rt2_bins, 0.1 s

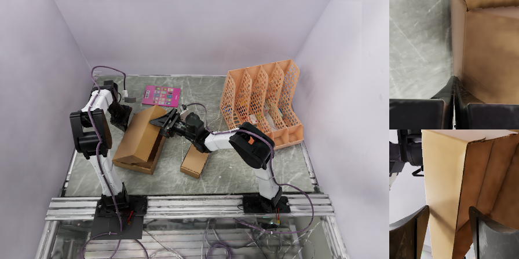R 315 177 160, 48 88 -6, 5 -10 -99, 57. L 353 332 54, 7 -21 -98, -28 -94 18, 0. Camera -183 45 949, 51 -5 -86, -2 -100 4

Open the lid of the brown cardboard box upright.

0 128 128 128 128 128 128 99 128 128 128 128 128 128 255
